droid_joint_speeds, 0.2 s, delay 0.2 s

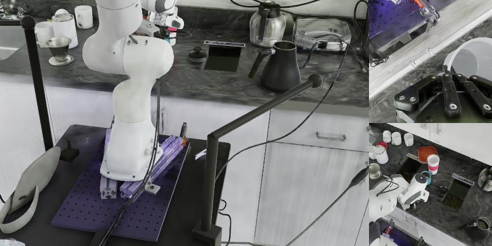R joints 4 -17 -4 -159 17 132 19, 332 48 70, -15 24 -96, 55 83 12, 5. Camera -1092 -395 807, 81 17 -56, 21 -98 0

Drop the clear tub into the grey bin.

[-0.01, -0.01, 0.00, 0.01, 0.00, -0.02, 0.00, 1.00]
